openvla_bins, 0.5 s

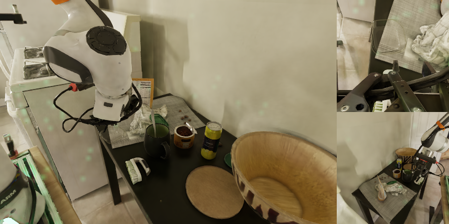R -170 23 625, -17 45 88, 78 -48 40, 41. Camera 512, 4 -85 -53

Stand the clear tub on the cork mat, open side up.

92 144 147 92 131 95 115
